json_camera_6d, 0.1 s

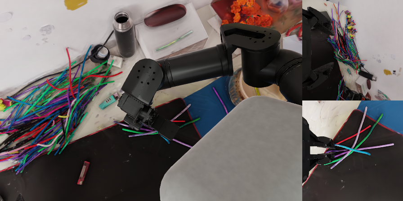R -39 77 903, 0 25 97, -53 82 -21, 11. L -383 239 650, -5 -62 78, 100 -7 1, 92. Camera 905, 0 -25 -97
{"right": {"position": [-0.039, 0.077, 0.903], "rotation": [0.848, 0.514, -0.131, -0.530, 0.821, -0.210], "gripper": 0.011}, "left": {"position": [-0.383, 0.239, 0.650], "rotation": [-0.051, -0.778, -0.626, 0.997, -0.072, 0.008], "gripper": 0.092}}

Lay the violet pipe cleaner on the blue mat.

{"right": {"position": [-0.039, 0.078, 0.903], "rotation": [0.848, 0.513, -0.131, -0.529, 0.822, -0.211], "gripper": 0.001}, "left": {"position": [-0.383, 0.239, 0.650], "rotation": [-0.051, -0.778, -0.626, 0.997, -0.072, 0.008], "gripper": 0.092}}
